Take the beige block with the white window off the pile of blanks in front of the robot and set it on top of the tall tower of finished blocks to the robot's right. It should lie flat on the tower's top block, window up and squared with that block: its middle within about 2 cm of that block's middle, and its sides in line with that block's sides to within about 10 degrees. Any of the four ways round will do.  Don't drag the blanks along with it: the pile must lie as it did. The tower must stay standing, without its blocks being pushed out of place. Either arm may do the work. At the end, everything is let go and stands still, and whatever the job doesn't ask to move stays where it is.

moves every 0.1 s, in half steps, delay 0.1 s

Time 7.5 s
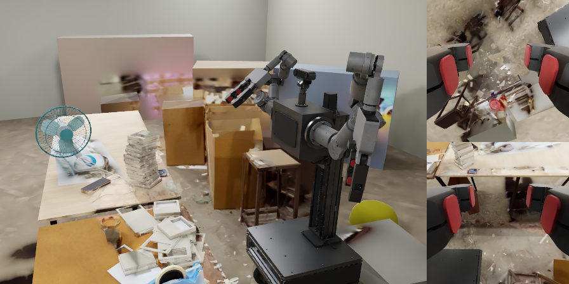C520 R532647846426563477471501596106e620627918 L624656558494600500528502596106e641590609 E500499

R499476497 L509482492499504491500
R501486498e510494495 L507492498
Re510502495 L506500502e482510496
L503500503e477512495
L504504506
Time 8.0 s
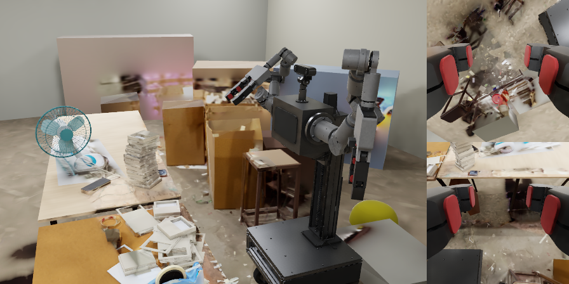C520 R532643846426563477471501596106e621622917 L625653556499600499531502595106e638586608 E500499

L505502504
L503502503
hold
E540697
E540697
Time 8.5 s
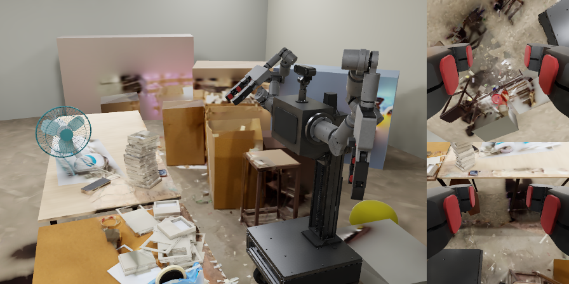C520 R532643846426563477471501596106e621623917 L625653557499600499531501595106e638586608 E501503

E516654
E501584
E500523
hold
hold
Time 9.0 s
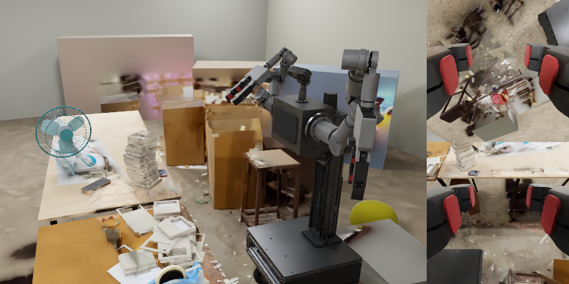C520 R532643846426563477471501596106e621623917 L625653557499600499531501595106e637586608 E508538

B505498497
B509496494
B513493491
B516491490
B518490489
B518490489
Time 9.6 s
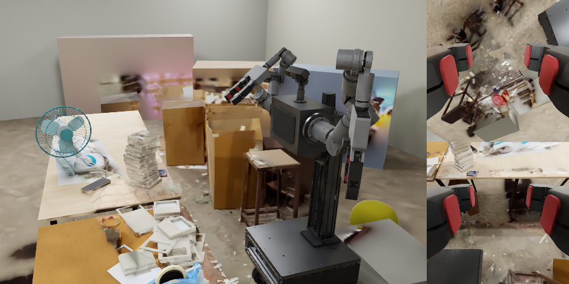C520 R530643847426563478472501596106e620623918 L620653557499600499532501595106e633586608 E508538

B518490489
B518490488
B518489488
B518489488
B518489488
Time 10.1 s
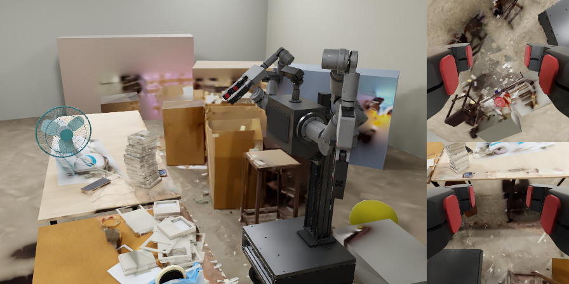C520 R526643851425563479474501597106e618623919 L609653559499600499534501594106e623586610 E508538

B518490489
B518490489
B518490489
B518490488
B518490488
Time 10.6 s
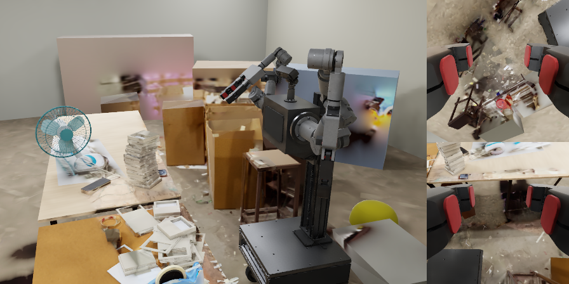C520 R523643855425563481477501597106e616623921 L598653561499600499537501593106e613586612 E508538

B518490488
B518490488
B518489489
B518489489
B518489489
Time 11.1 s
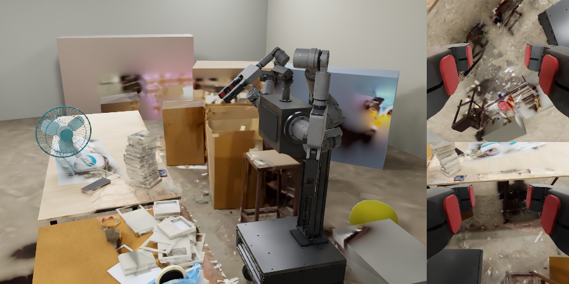C520 R519643859424563483479501598106e615623923 L586653563499600499539501592106e603586613 E508538

B518490488
B518490488
B518490488
B518490488
B518490489
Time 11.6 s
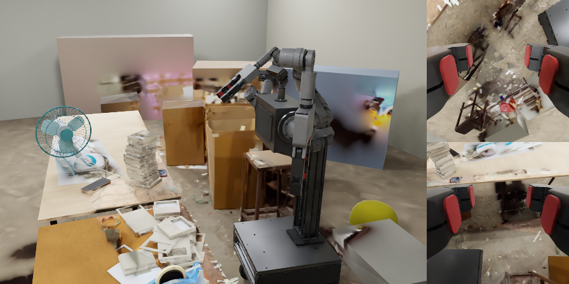C520 R516643864424563485482501598106e613623925 L575653566499600499541501591106e594586616 E508538

B518490489
B518490489
B518490489
B518490488
B518490488
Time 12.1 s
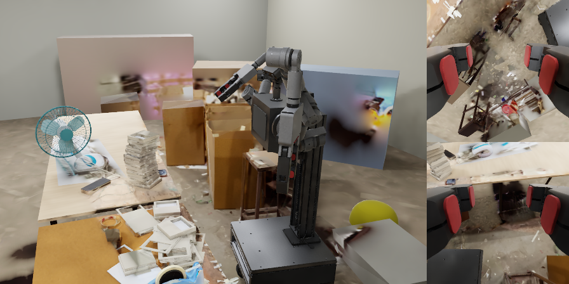C520 R512643868424563487484501599106e611623926 L565653569499600499544501590106e584586618 E508538

B518489488
B518489488
B518489489
B518490489
B518490489
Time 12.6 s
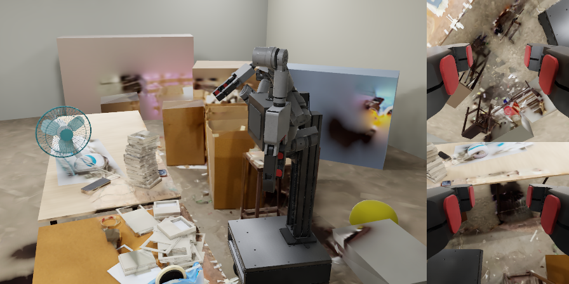C520 R509643872423563489487501599106e609623928 L554653572499600499546501589106e574586621 E508538

B518490488
B518490488
B518490488
B518490488
B518490488
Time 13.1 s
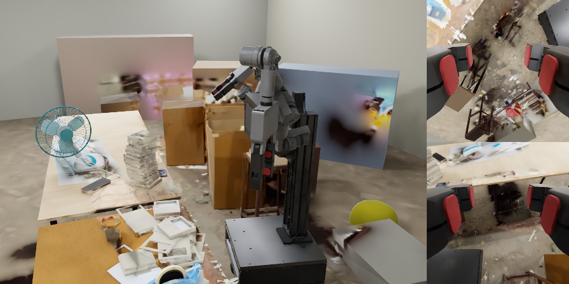C520 R506643877423563491489501599106e608623930 L543653576499600499548501588106e565586624 E508538

B518490489
B518490489
B518490488
B518490488
B518490488
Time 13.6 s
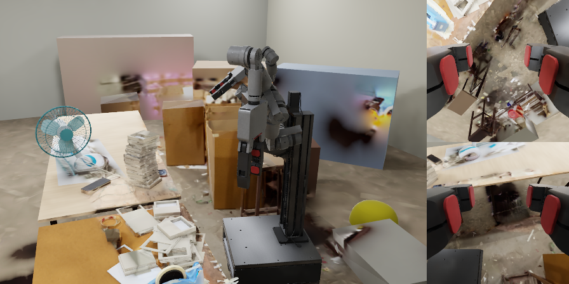C520 R503643881423563493492501600106e606623932 L532653579499600499550501586106e556586627 E508538

B518490488
B518490489
B518490489
B518490489
B518490489
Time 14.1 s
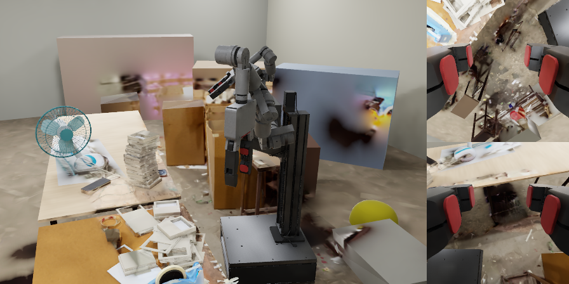C520 R501643886423563495494501600106e605623934 L522653583499600499553501585106e546586630 E508538

B519490488
B519490488
B519490488
B518490488
B518490489
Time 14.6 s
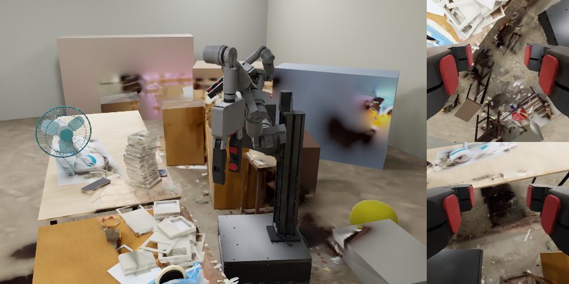C520 R498643891423563497497501600106e603623936 L511653587499600499555501584106e537586634 E508538

B518490489
B518490489
B518490488
B518490488
B518490488
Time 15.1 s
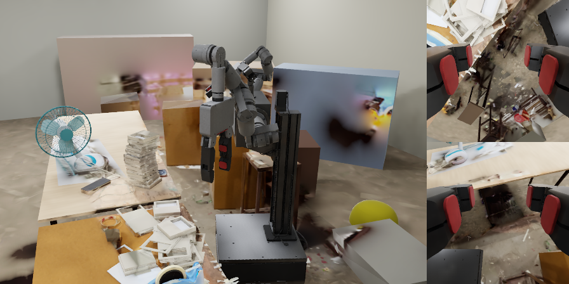C520 R495643895423563499499501600106e601623938 L501653592499600499557501582106e528586637 E508538

B518490488
B518490488
B518490489
B518490489
B519490489
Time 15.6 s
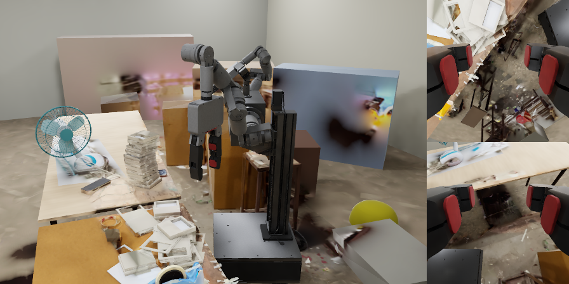C520 R493643900423563501502501600106e600623940 L491653597499600499559501581106e519586642 E508538

B519490489
B519490488
B518490488
B518490488
B518490488
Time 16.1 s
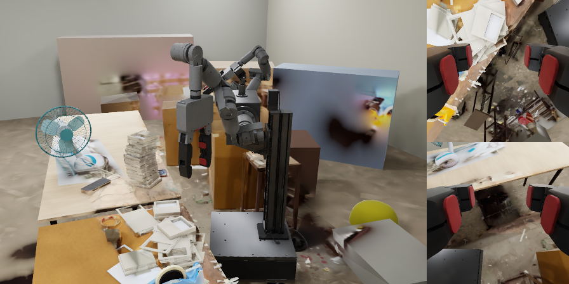C520 R490643905423563503505501600106e599623942 L481653602499600499561501579106e510586646 E508538

B518490489
B518490489
B518490489
B518490488
B518490488
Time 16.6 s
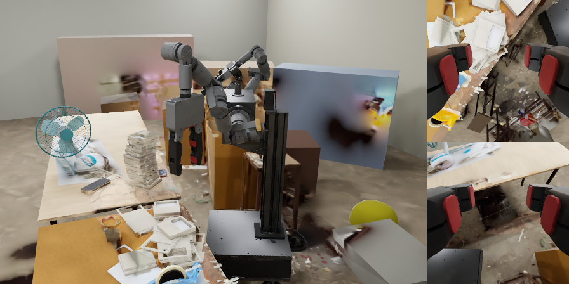C520 R488643910423563505507501600106e598623945 L471653607499600500563501578106e501586651 E508538

B519490488
B519490488
B519490489
B518490489
B518490489
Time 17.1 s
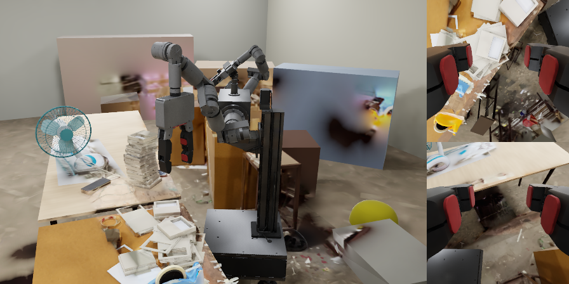C520 R486643915423563507510501600106e596623947 L461653613499600500565501576106e492586655 E508538

B518491488
B518491488
B518491488
B518490489
B518490489
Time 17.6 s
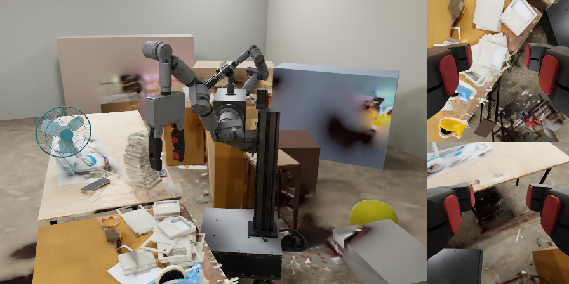C520 R484643920423563509512501599106e595623949 L451653618499600500567501574106e483586660 E508538

B519490488
B519490488
B519490488
B519490489
B518490489
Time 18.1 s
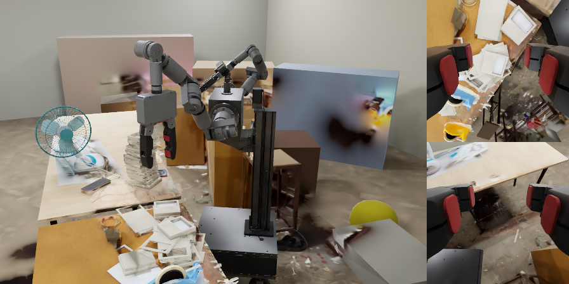C520 R482643925423563511515501599106e594623951 L442653625499600500569501573106e475586666 E508538

B518490489
B518490488
B518491488
B518491488
B518491488
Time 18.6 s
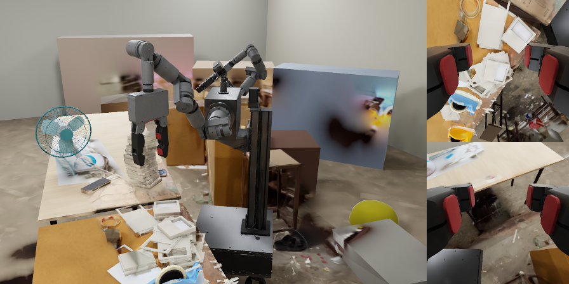C520 R481643931424563513517501598106e593623954 L432653631499600500571501571106e467586671 E508538

B518490488
B514493492
B510495495
B506497497
hold
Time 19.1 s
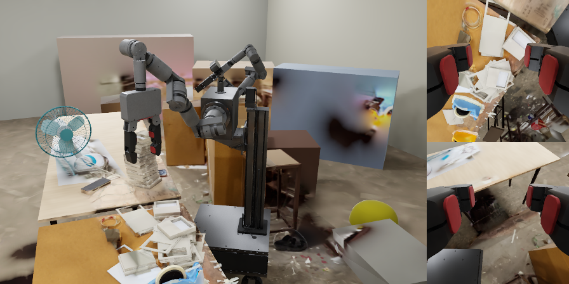C520 R479643935424563514520501598106e592623956 L425653636499600500572501569106e460586676 E508538

hold
hold
hold
E767480
E767480
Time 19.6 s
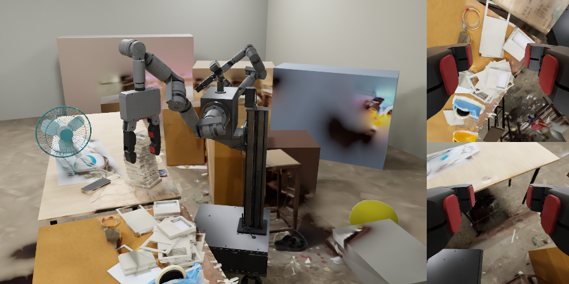C520 R480643935424563515520501598106e592623956 L424653637499600500572501569106e459586676 E513538

E724492
E654499
E582500
E522500
hold
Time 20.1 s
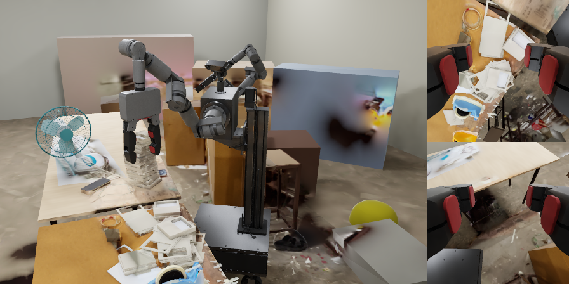C520 R480643935424563515520501598106e592623956 L424653637499600500572501569106e459586676 E561534

hold
L504502492e506500498
L517502470497498500500e518496490
L534506441492494499500e537490482
L552510415492492499500e554490474
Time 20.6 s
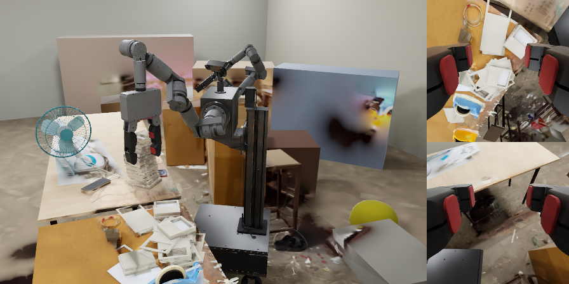C520 R480643935424563515520501598106e593623956 L426654633499600498571502570106e462586675 E561534

L568524400492492499500e565492462
L579538395492494496500e576496457
L585558396493498495500e583504452
L583578406496504495500e586512450
L574596423502510496500e584520448
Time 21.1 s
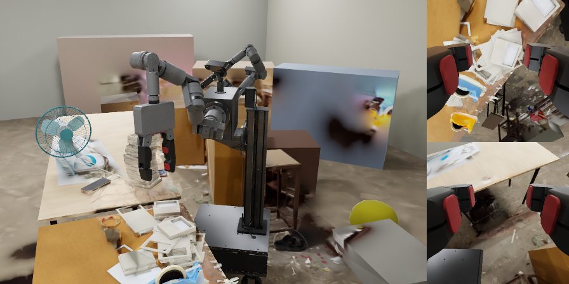C520 R480643935424563515520501598106e593623956 L446664607503599490568505573106e479585665 E561534

L558610442505514496500e576530450
L539618463506518498500e571534454
L519618482506522501500e565536459
L502608499507524502500e555536466
L491592508505522503500e540534473
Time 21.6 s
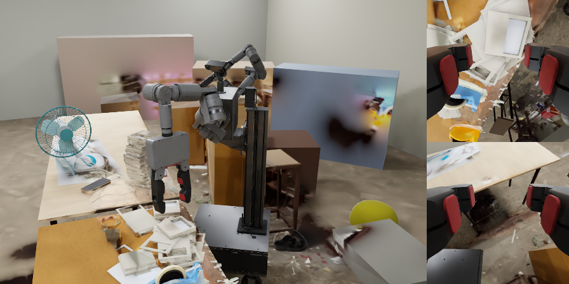C520 R479643935424563514519501598106e592623956 L458692595504600493578501562106e497593653 E561534

L486568511504516502500e528526480
L489540509503510503500e515516487
L494516505e509506495
L498504501
hold
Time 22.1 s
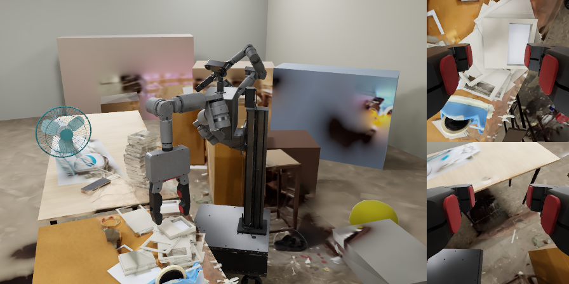C520 R479643935424563514519501598106e592623956 L456705597502600496584501554106e503598649 E561534

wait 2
L499512498
L497522500
L496526498503500500500
L496528498
L497518500
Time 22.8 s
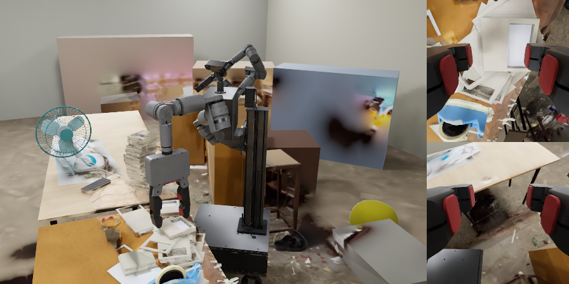C520 R479643935424563514519501598106e592623956 L455709597502600497585500553106e503599648 E561534

L497518500
L497526500501502502500e505518488
L497518500e507518489
L499514498
L500518500
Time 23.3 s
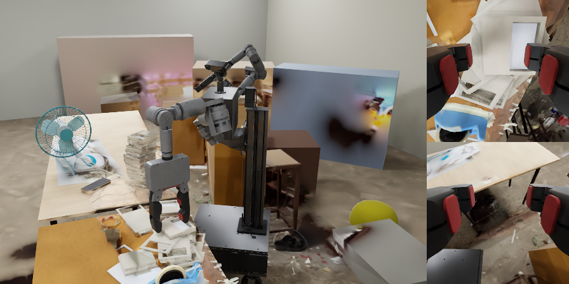C520 R479643935424563514520501598106e592623956 L455714597501600498585500553106e503601646 E561534

L500520500
L500516500
L500512500
L500510500
L500506500500500500493
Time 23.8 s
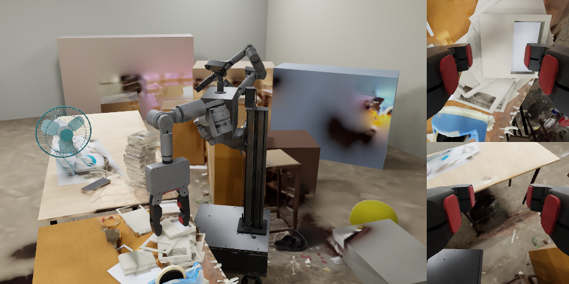C520 R479643935424563514520501598106e592623956 L455717597501600498585500553106e504602646 E561534

L499504498500500500493
L500504500500500500487
L498506501500500500487
L500508500500500500487
L500510500500500500487
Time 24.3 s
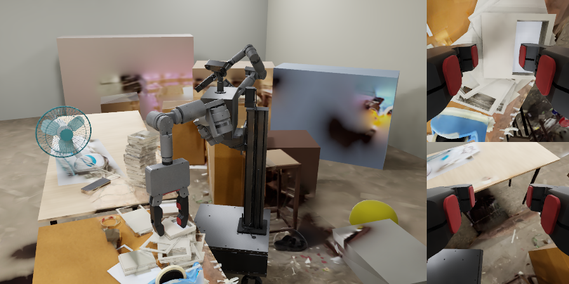C520 R479643935424563514520501598106e592623956 L455718597501600497585501553074e504602646 E561534

L500512500500500500487
L500510500500500500487
L500508500500500500487
L500506500500500500487e493494504
L498502501500500500487e491494505
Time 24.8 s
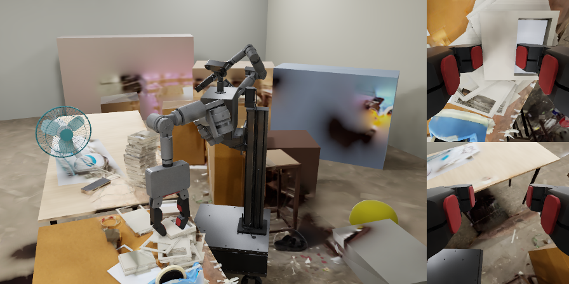C520 R479643935424563514520501598106e592623956 L455721596501600497585500553049e504602645 E561534

L500500500500500500487
L499500498500500500487
L500502500500500500487
L500502500500500500493
L500500500500500500493
L500494500500500500493
L500488500
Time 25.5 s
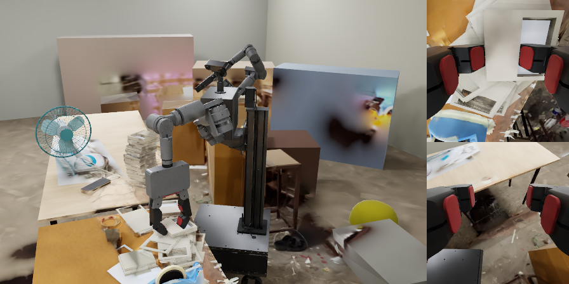C520 R479643935424563514519501598106e592623956 L455721597501600497585500553041e503602646 E561534

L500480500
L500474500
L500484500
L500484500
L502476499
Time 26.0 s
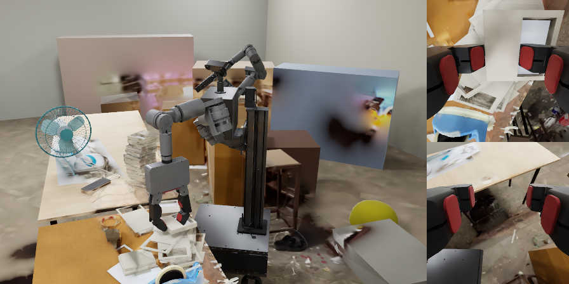C520 R479643935424563514519501598106e592623956 L455716597502600498585500552041e503601647 E561534

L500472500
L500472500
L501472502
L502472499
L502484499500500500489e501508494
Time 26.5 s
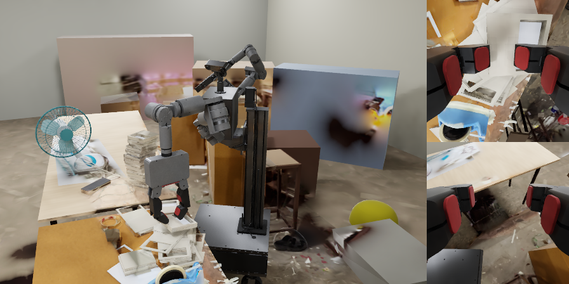C520 R479643935424563514519501598106e592623956 L455709597501600498585500552025e502600647 E561534

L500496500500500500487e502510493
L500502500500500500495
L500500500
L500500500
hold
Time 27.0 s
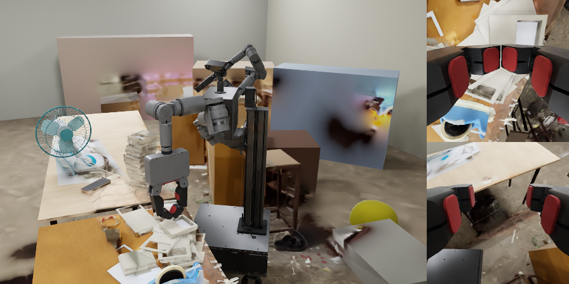C520 R479643935424563514519501598106e592623956 L455707597501600498585500553002e503601647 E561534

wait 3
L501500502500500500540
L504500505501500502540
L501500504501500502540
L501500504500500500540
L504500505500500500540
L503498503501500502531
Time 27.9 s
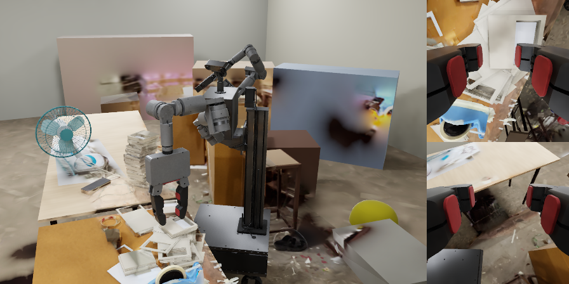C520 R479643935424563514520501598106e592623956 L455707597501600498585500553084e504600647 E561534

L501498504501500502516
L502500506500500500505
L504500505e508510494
Le506512492
L501500502501500502500
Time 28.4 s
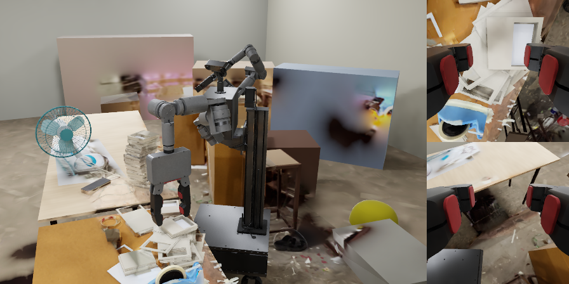C520 R479643935424563514520501598106e592623956 L456707599500600498585501553106e505601647 E561534

L501500504
L502500506
hold
L501500502501498502500
L503498503
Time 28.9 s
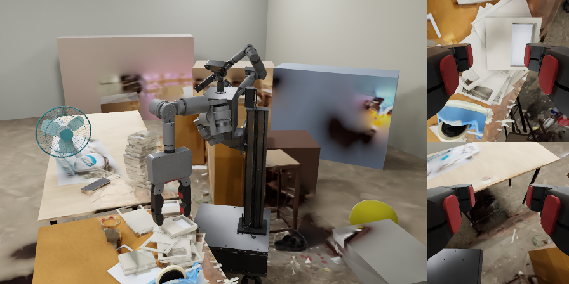C520 R479643935424563514520501598106e592623956 L456707599500600499585501553106e506601647 E561534

L501498504
hold
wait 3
L498508504
L498516507502500499500
L497522505
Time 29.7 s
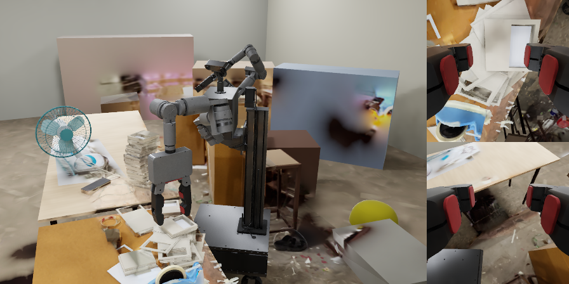C520 R479643935424563514520501598106e592623956 L457707600499600499584501554106e507602647 E561534

L497528505502500496500
L498518504
L497518505
L497524505
L498518504
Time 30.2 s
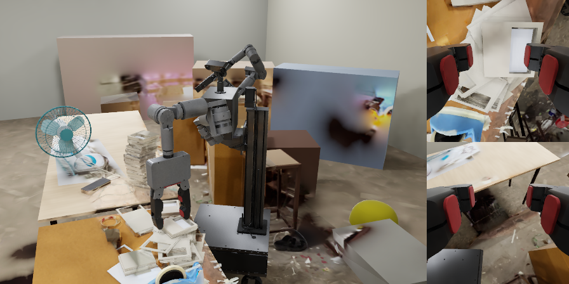C520 R479643935424563514519501598106e592623956 L456713602501600501584499554106e506602646 E561534

L498514501
L500518500e493494504
L500520500e491492505
L500516500
L500512500
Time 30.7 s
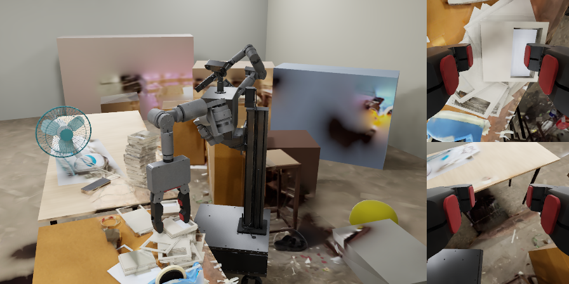C520 R479643935424563514519501598106e592623956 L455717602501600500584499554106e505602646 E561534

L500510500
L500506500500500500493
L500504500500500500493
L500504500500500500487
L500506500500500500487
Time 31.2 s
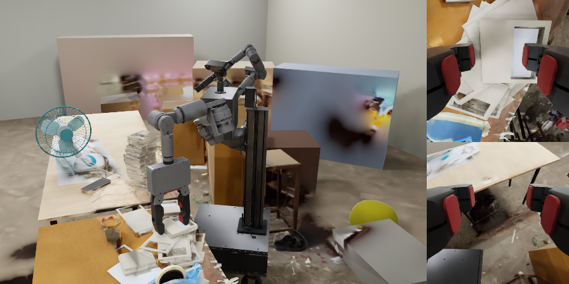C520 R479643935424563514519501598106e592623956 L456719602501600500584499554091e505602646 E561534

L500508500500500500487
L500510500500500500487e491494502
L500510500500500500487e490494503
L500510500500500500487
L500508500500500500487
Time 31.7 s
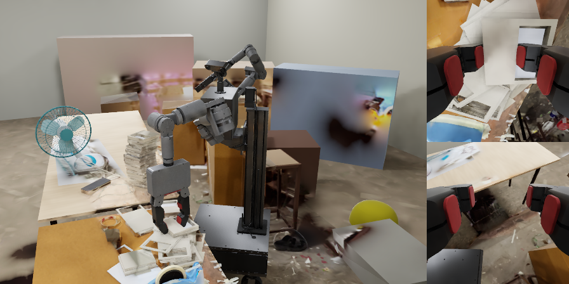C520 R479643935424563514519501598106e592623956 L455721602501600500584499554055e505601647 E561534

L502506499500502500493
L500500500500500500487 B500500500
L500500500500500500487
L499500498500500500487
L500502500500500500487
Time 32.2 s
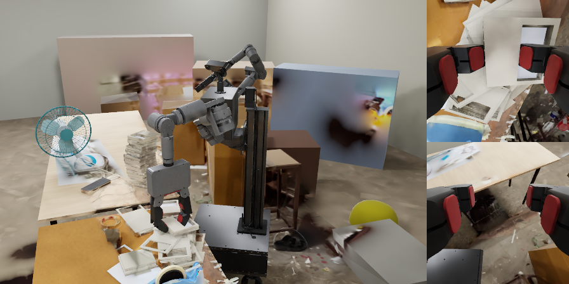C520 R479643935424563514519501598106e592623956 L455721602501600500584499553040e505601647 E561534

L500502500500500500493
L500500500500500500493
L500500500500500500493
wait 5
L500500500
L500496500
L500492500
L500490500
L500482500
L500476500
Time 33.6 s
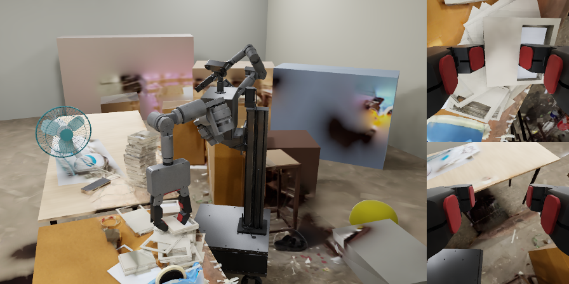C520 R479643935424563514519501598106e592623956 L455720602501600501585499553040e504601647 E561534

L500484500
L500484500
L500476500
L500472500
L500472500
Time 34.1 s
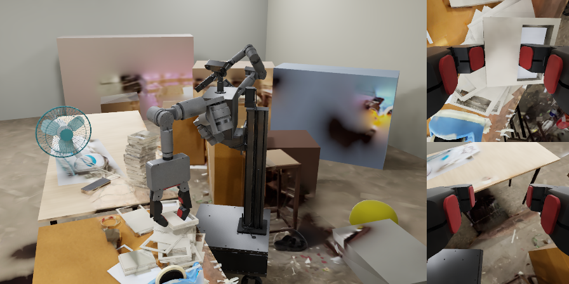C520 R479643935424563514519501598106e592623956 L455714602501600501585499553040e504600648 E561534

L502472499
L503472500
L501484502
L500496500e505508496
Le505510493
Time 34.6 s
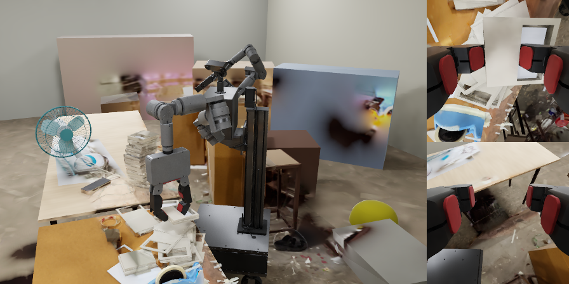C520 R479643935424563514519501598106e592623956 L455708602501600501585499553040e504599648 E561534

hold
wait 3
L498500501e500502500
L496496501498498501490e501500502
L491490502500494503490e500498503
L487484503500490503490e498496504
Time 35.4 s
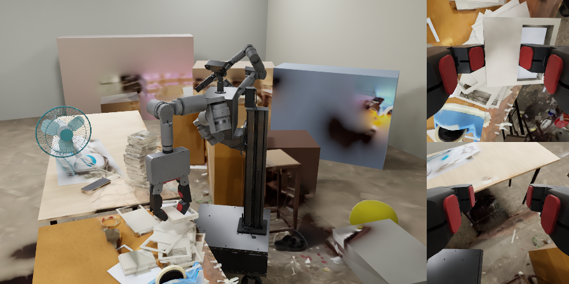C520 R479643935424563514519501598106e592623956 L455707602501600500584499554040e504599648 E561534

L481480505500486503490e497494505
L477476506498482504490e498492507
L474472509498480507490e500490510
L471468509498478507490e500488510
L466462512498476507490e496488511
